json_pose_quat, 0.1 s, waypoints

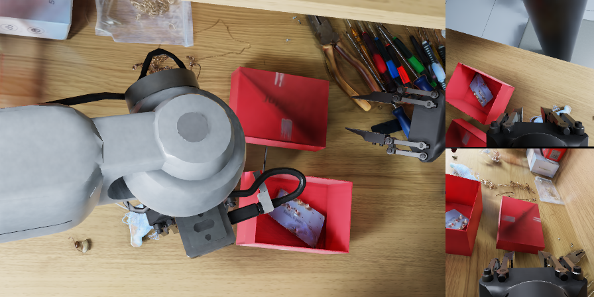R 377 -185 57, 28 68 -68, 94 -7 32, 42. L 221 40 97, -10 -28 -95, -35 91 -23, 33. Camera 136 210 859, 21 -25 -94, 1 -97 26
{"right": {"position": [0.377, -0.185, 0.057], "rotation": [0.144, -0.628, -0.667, -0.375], "gripper": 0.042}, "left": {"position": [0.221, 0.040, 0.097], "rotation": [0.074, 0.171, -0.974, 0.132], "gripper": 0.033}}

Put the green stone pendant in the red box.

{"right": {"position": [0.376, -0.186, 0.057], "gripper": 0.043}, "left": {"position": [0.216, 0.069, 0.091], "rotation": [0.074, 0.168, -0.974, 0.131], "gripper": 0.032}}
